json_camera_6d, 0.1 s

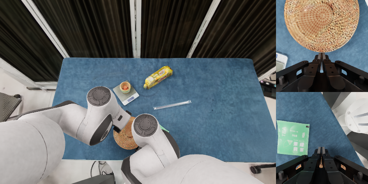R 34 236 747, 4 43 90, -56 76 -34, 1. L -115 141 773, 0 40 92, -55 77 -33, 1. Camera 843, -1 -40 -92
{"right": {"position": [0.034, 0.236, 0.747], "rotation": [0.827, 0.491, -0.273, -0.560, 0.755, -0.340], "gripper": 0.001}, "left": {"position": [-0.115, 0.141, 0.773], "rotation": [0.836, 0.503, -0.217, -0.548, 0.768, -0.330], "gripper": 0.001}}

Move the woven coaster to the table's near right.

{"right": {"position": [0.056, 0.205, 0.751], "rotation": [0.818, 0.524, -0.236, -0.575, 0.753, -0.320], "gripper": 0.000}, "left": {"position": [-0.061, 0.134, 0.785], "rotation": [0.816, 0.528, -0.235, -0.578, 0.739, -0.346], "gripper": 0.000}}
